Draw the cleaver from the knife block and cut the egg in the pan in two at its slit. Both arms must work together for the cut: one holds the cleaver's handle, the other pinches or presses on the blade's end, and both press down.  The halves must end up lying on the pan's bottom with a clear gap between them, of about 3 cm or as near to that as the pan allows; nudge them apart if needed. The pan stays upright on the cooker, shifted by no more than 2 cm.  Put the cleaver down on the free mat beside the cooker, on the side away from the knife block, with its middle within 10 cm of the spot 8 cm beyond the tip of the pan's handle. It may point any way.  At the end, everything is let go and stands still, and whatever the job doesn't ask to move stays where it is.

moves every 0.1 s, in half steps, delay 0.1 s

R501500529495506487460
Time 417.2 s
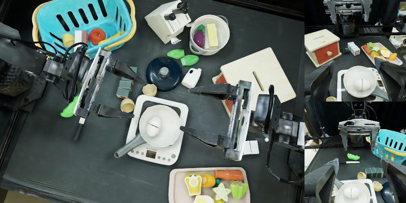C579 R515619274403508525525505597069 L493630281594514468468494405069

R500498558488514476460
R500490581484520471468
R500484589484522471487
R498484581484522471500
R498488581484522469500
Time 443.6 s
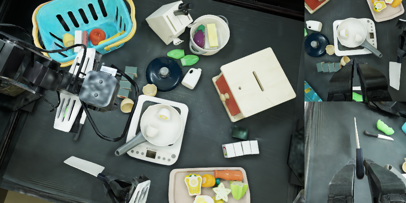C579 R469665235427546551534460585012 L480627277555582485474499403000

R498506484
R498504486
R498506486
R498506484
R498504486
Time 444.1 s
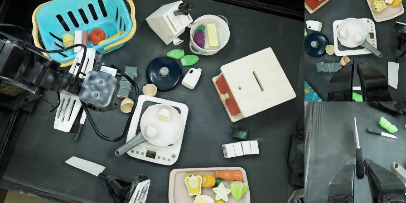C579 R469669235427545550534460585012 L480627277555582485474499403000

R498496486
R498492486
R498490486
R498492486
R498492486
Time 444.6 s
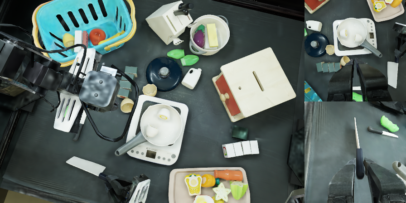C579 R468670235426545550534460585012 L480627277555582485474499403000

R499492488
R498492492
R499492496
R498492500
R500494500
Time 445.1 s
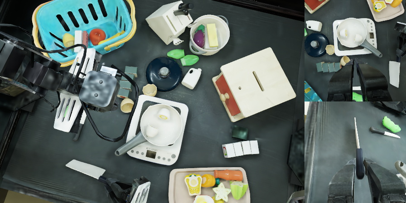C579 R469670233426545549533460586012 L480627277555582485474499403000

R499492502
R498492500
R498494500
R498494500
R498496500
R498496500
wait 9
R500500500500500500540
R500498500500500500540
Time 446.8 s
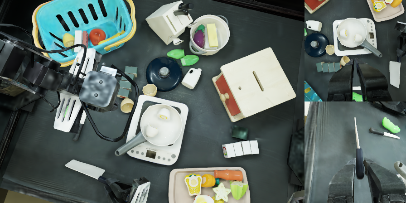C579 R468669233425545549533460586016 L480627277555582485474499403000

R500500502500500500531
R500500500500500500511
hold
hold
hold
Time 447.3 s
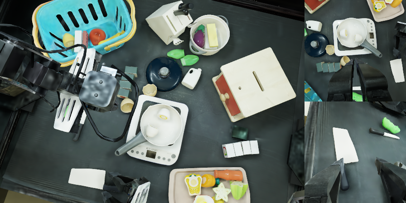C579 R468669233425545549533460586051 L480627277555582485474499403000

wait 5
R500476500
R502450500
R517416496
R530392488
R544386485
R552388476
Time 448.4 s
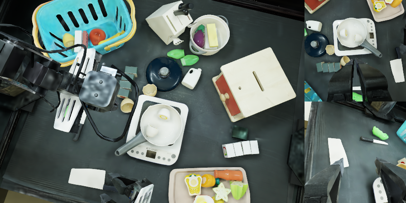C579 R471653233425544550534461586051 L480627277555582485474499403000

R537432482
R518478489
R507510494
R503514497
R503514497
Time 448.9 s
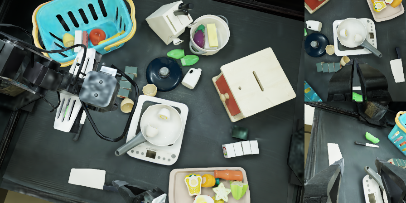C579 R476640231425544549534462586051 L480627277555582485474499403000

R503512495
R503510495
R500508494
R501508496
R500506498
R500506500
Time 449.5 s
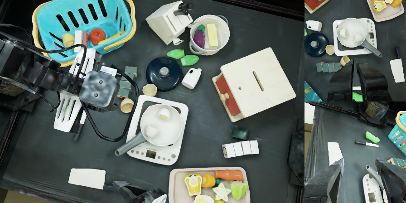C579 R477641230425544549533461586051 L480627277555582485474499403000

R500508500
R500506502
R500504500
hold
hold
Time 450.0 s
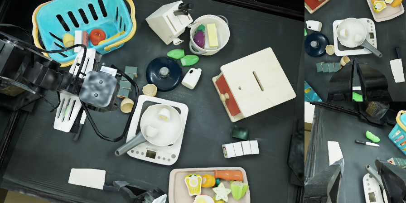C579 R477641230425545549533461586051 L480627277555582485474499403000

hold
hold
hold
hold
hold
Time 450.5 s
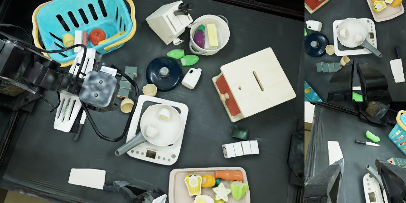C579 R477642230425545549533460586051 L480627277555582485474499403000

hold
hold
hold
hold
hold
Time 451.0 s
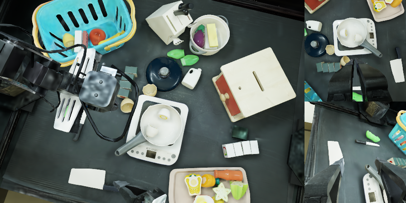C579 R477642230425545549533460586051 L480627277555582485474499403000

hold
hold
hold
hold
hold
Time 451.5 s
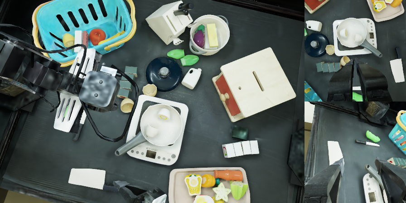C579 R477642230425545549533460586051 L480627277555582485474499403000

done
